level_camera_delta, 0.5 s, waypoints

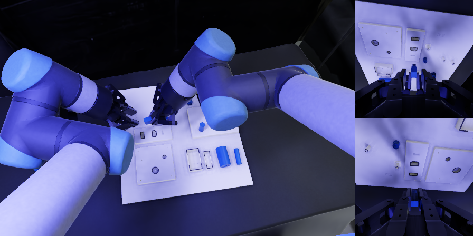R -55 625 311, -48 87 -13, 25 0 -97, 11. L -115 590 295, 49 86 13, -26 0 97, 27. Camera 748, 1 90 44, 100 -1 0

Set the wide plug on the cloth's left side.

R500500500500500500489 L520537506500501499500
